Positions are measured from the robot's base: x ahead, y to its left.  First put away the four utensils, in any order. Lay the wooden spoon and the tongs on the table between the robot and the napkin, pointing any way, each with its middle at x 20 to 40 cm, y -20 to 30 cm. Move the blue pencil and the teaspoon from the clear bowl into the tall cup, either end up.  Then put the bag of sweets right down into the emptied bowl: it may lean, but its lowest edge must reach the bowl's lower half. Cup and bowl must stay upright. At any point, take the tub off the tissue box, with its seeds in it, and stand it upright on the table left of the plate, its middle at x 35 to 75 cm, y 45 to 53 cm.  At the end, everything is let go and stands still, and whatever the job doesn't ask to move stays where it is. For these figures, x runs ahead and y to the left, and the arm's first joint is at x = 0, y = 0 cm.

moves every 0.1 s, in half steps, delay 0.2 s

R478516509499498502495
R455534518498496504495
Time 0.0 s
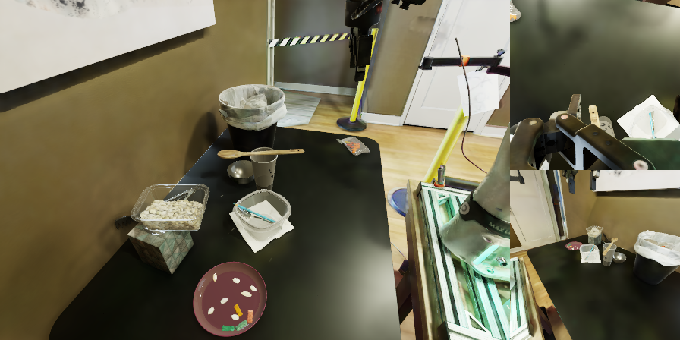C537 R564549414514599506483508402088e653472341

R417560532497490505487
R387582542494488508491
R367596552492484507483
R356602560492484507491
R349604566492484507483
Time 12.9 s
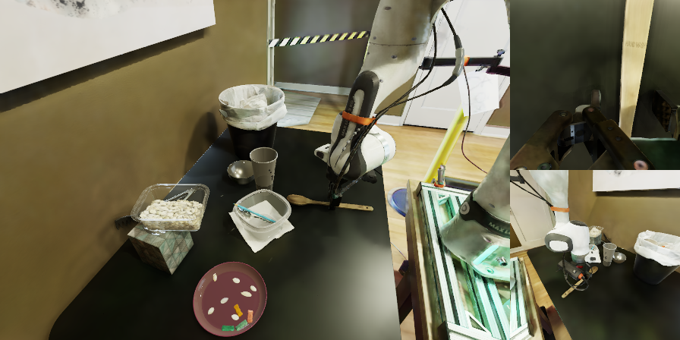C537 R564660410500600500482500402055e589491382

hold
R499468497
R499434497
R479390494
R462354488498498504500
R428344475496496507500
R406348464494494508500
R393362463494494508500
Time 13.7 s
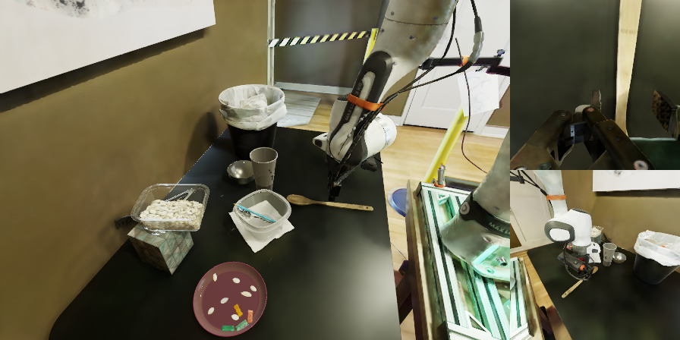C537 R560646410501600499482499402055e595483372

R388374469495494506500
R379384478495494506500
R374392484496494504500
R364404486496494504500
R355414486497494505500
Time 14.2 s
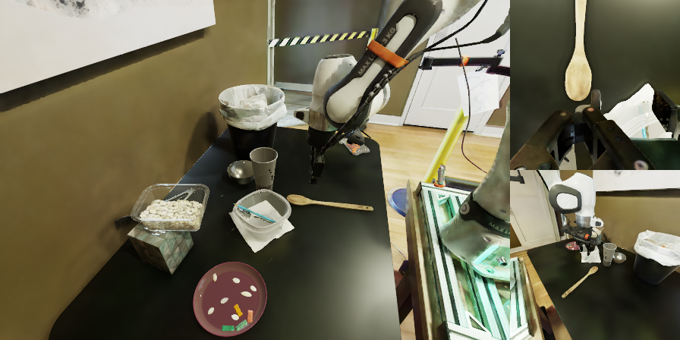C537 R539620401495600493486492401055e611473359

R345428483497494505500
R338440480496494504500
R330460478494496504500
R320476480494496504500
R315496482494496504500
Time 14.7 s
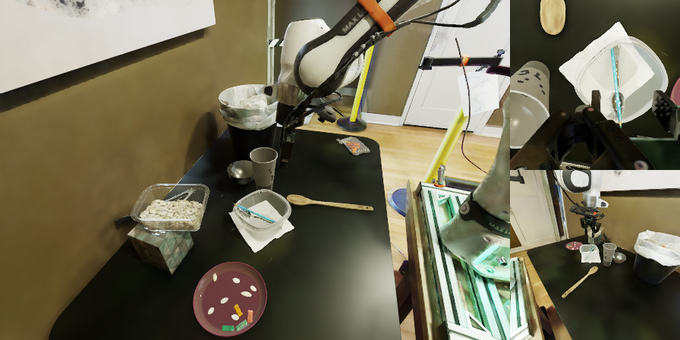C537 R514601394489599489490488401055e610473356

R310508482494494504500
R307520480494494504500
R304526481492496503500
R302530480492496503500
R302532480492496503500
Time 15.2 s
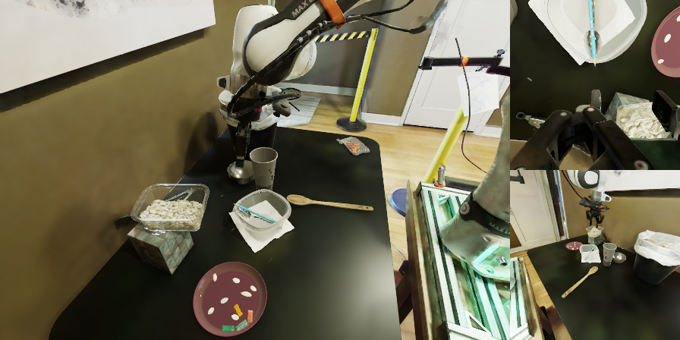C537 R483595387485598485495484401055e595480358

R318534485494496504500
R332534488494496504500
R380534498
R421534510
R456532516
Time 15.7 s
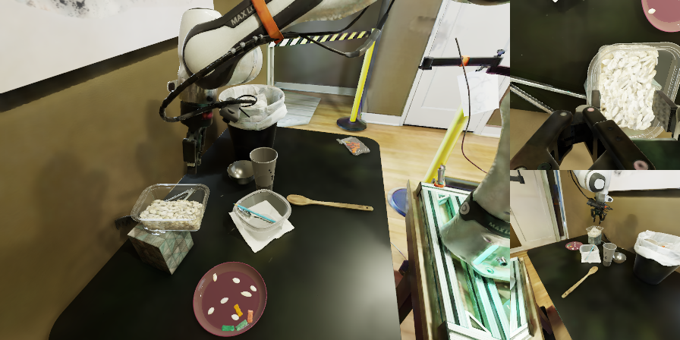C537 R454595380483597480499480402055e577493360

R475528519
R482526518
R487524518
R489524517
R494518513
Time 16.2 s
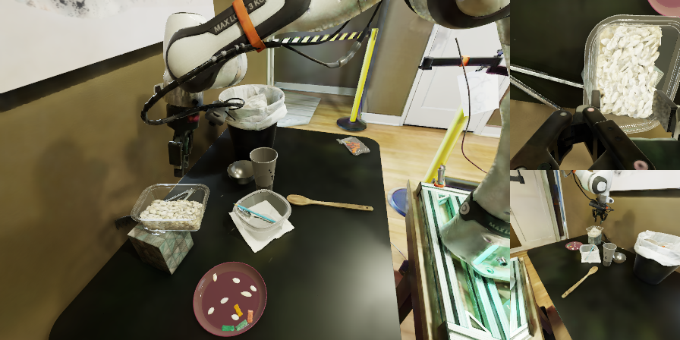C537 R448596379482596480500479402055e571499361

R496510504
hold
R500496496
R502494496
R505496498
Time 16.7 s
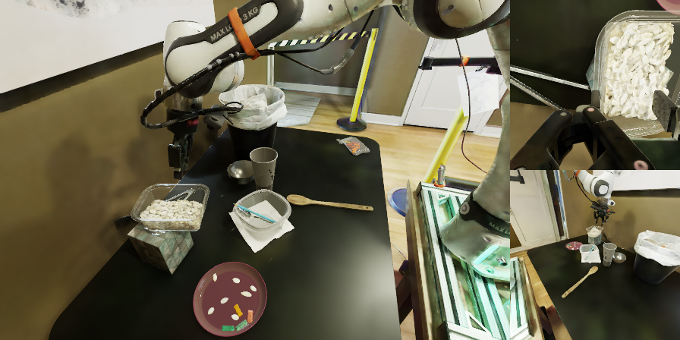C537 R446599381483596479499479402055e569502362

R506498501
R506500501
R506500501
R506500501
R506500501
R506500501
R506500501
R506500501
R506498501
R504498500
R504498500
hold
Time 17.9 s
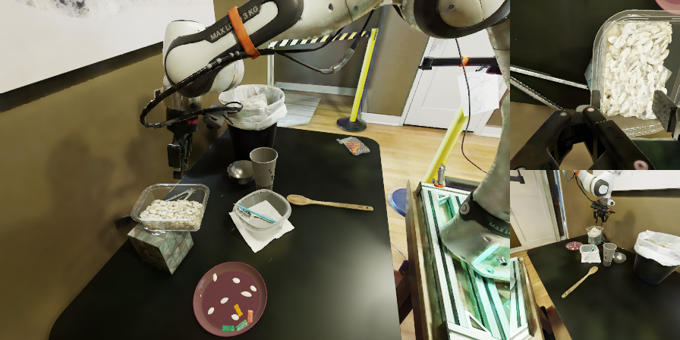C537 R446599381483596479499478402055e569502362

hold
hold
hold
hold
hold
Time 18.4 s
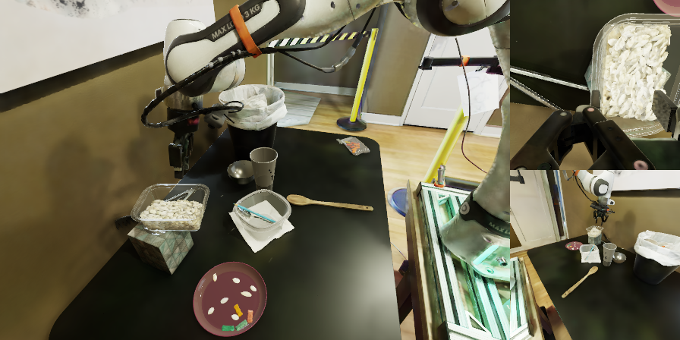C537 R447599381483596479499479402055e570502362

R479520503
R461540507502498501500
R454558508
R447572507501496503500
R454572506
R459568506
R465554507
R470544507
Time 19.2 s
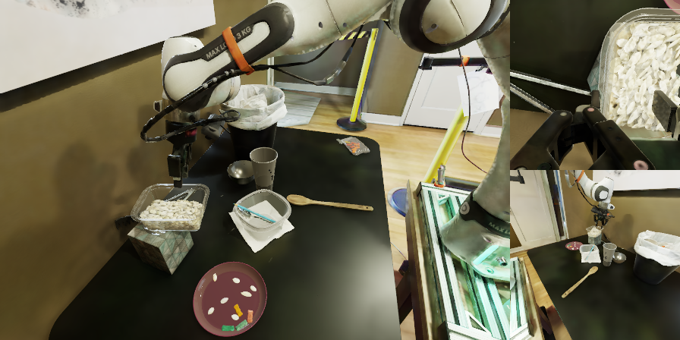C537 R445608381484597479499479402055e566507363

R472536506
R475532505
R475524505
R475518505500496504500
R475512505500496504500
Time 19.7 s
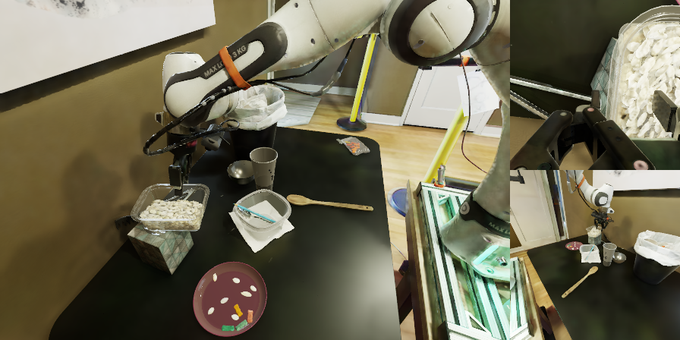C537 R444615382484597480499479402055e564511364

R478510505500496504500
R478510505500496504460
R479510505498496504460
R480510504498496504460
R487508504499498502460
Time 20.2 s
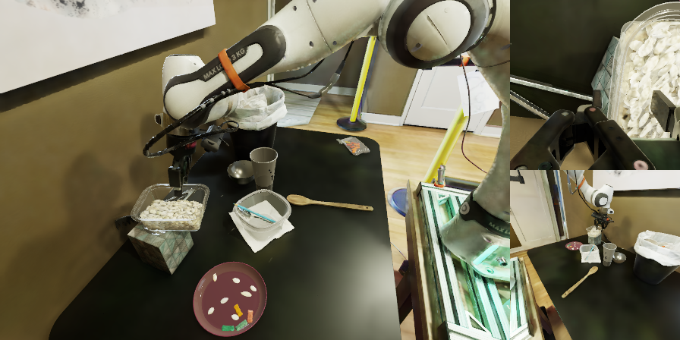C537 R443615382484597480499479402048e563512364

R493504501499498502466
R496500498499500502476
R500496496500500500486
R502496496498500499494
R502496496498500499495
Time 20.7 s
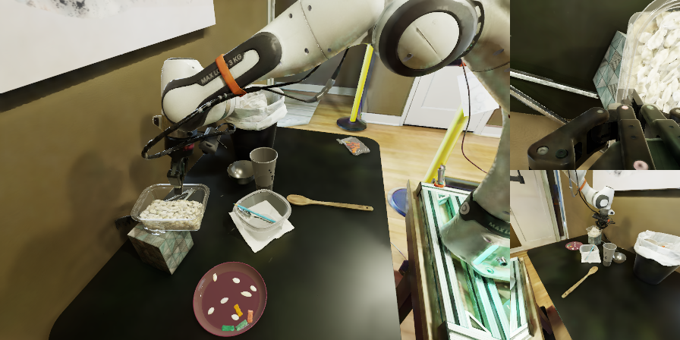C537 R440617383483596479501479402005e562515365

R502496496498500499495
R502496496
R502496496
R504496497
R504496497
R503476499
R503456499
R502438501
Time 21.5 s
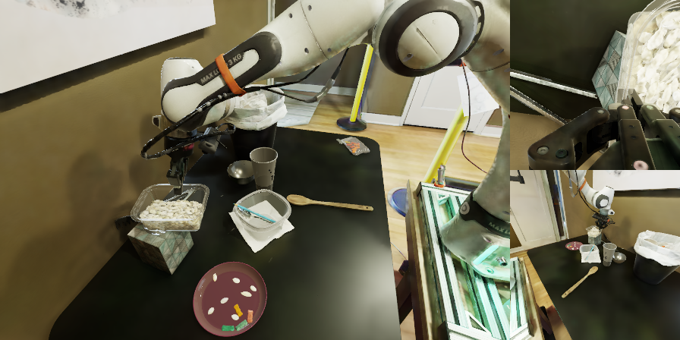C537 R440617382483596479501479402005e562515365

R506428501
R508444502
R510466503
R510486503
R510496503
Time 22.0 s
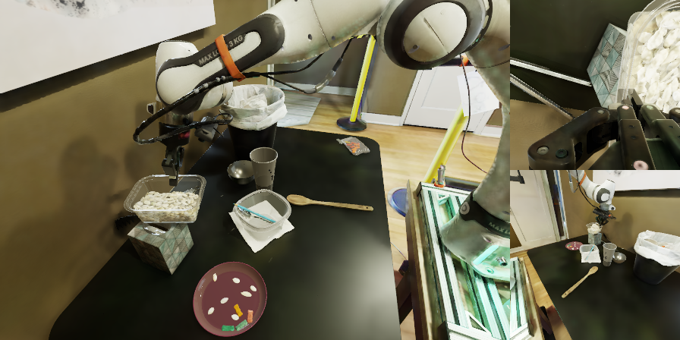C537 R439608382483596478503478402005e563513364

R510498503
R510498503
R510498503
R510498503
R510498503
R510498503
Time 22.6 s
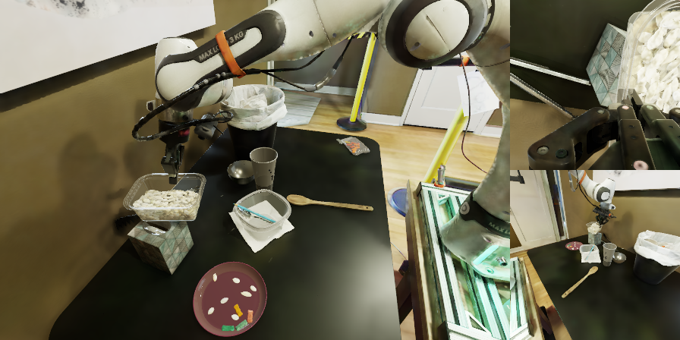C537 R440607382483596478502478403005e563512364

R508498502
R504498502
R502500501
hold
hold
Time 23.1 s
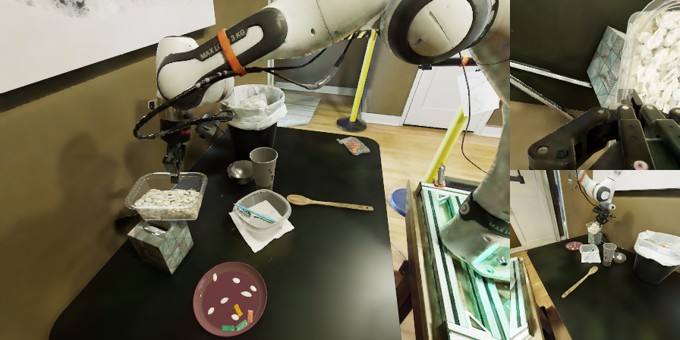C537 R441606382483596478501478402005e564511364

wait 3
R499500470502504501495
R502500443502508501495
R507498405501512503495
R512496381501514503495
R519494368502516501495
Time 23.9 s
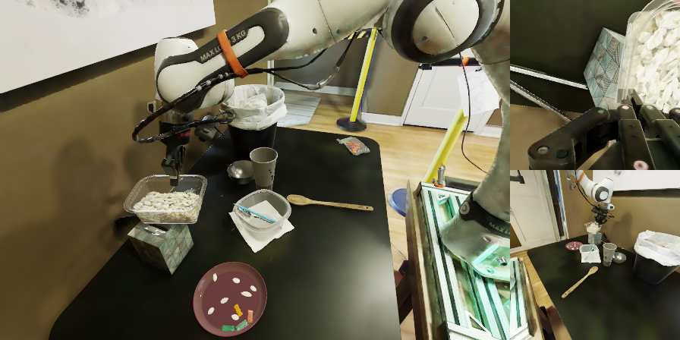C537 R441607378483596479499478402005e564510362

R522494366502518501495
R522492370502520501495
R522494375503520504495
R521496377503520504495
R521500377501520503495
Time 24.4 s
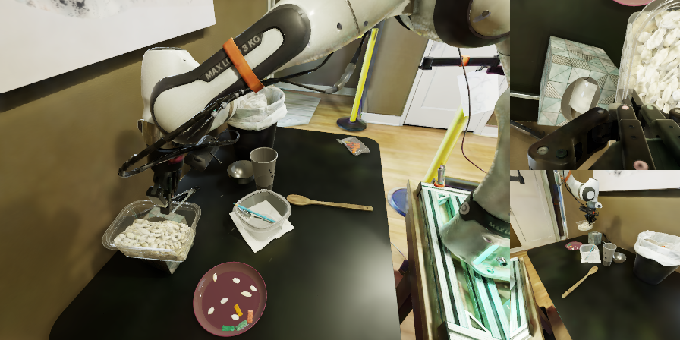C537 R443606351482596480489478403005e567503351

R520512378502520501495
R517524381502522501495
R512548390503522504495
R510566395503522504495
R504586411503518504495
